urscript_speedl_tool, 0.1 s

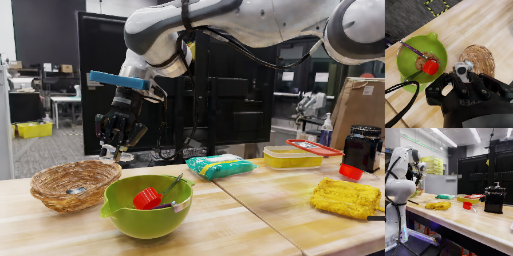R -192 176 594, -22 90 -38, -95 -12 27, 32. Camera 318, 1 17 99, 100 -3 0

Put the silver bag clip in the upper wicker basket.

speedl(in_tool([0.060, 0.171, 0.077, -0.32, -0.08, 0.48]), a=5)
rq_move(255)
